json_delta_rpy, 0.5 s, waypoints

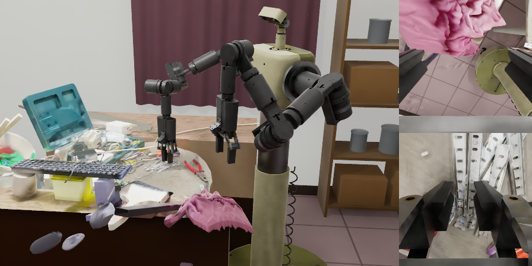R 439 -208 41, 1 4 -100, 51 -86 -2, 22. L 419 410 293, 2 -1 -100, 1 -100 1, 78. Camera 949 1611 857, -32 -88 -34, -94 35 0

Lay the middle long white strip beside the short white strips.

{"right": {"position": {"x": -47.7, "y": -35.8, "z": -2.2}, "rotation": {"roll": -2.4, "pitch": 0.6, "yaw": -2.6}, "grip": 0.31}, "left": {"rotation": {"roll": 0.0, "pitch": 0.1, "yaw": 0.1}}}
